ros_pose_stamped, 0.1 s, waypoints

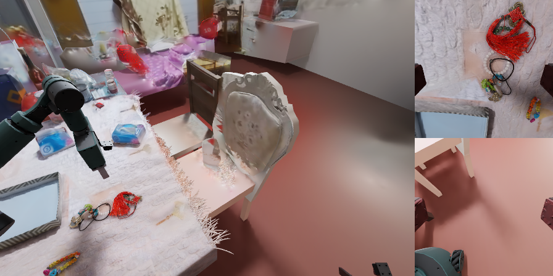R 353 -413 39, 64 1 -77, -1 -100 -3, 86. L 630 338 173, 1 -1 -100, -84 -54 0, 86. Base. Head 0 41. Camera 207 -2 665, 74 -1 -67, -1 -100 -1
right_pose: {position: {x: 0.3532, y: -0.4126, z: 0.0392}, orientation: {x: -0.941, y: 0.011, z: -0.339, w: 0.010}}
right_gripper: {position: 0.0860}
left_pose: {position: {x: 0.6303, y: 0.3379, z: 0.1732}, orientation: {x: 0.877, y: -0.480, z: 0.004, w: 0.001}}
left_gripper: {position: 0.0859}
base: {forward: 0.0000, left: 0.0000, turn_left: 0.000}
head: {pan: 0.001, tilt: 0.723}

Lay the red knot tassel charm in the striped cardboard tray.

right_pose: {position: {x: 0.3533, y: -0.4126, z: 0.0393}, orientation: {x: -0.941, y: 0.011, z: -0.339, w: 0.010}}
left_pose: {position: {x: 0.6304, y: 0.3369, z: 0.1738}, orientation: {x: 0.876, y: -0.481, z: 0.008, w: 0.001}}
left_gripper: {position: 0.0860}
base: {forward: 0.0031, left: -0.0007, turn_left: -0.007}
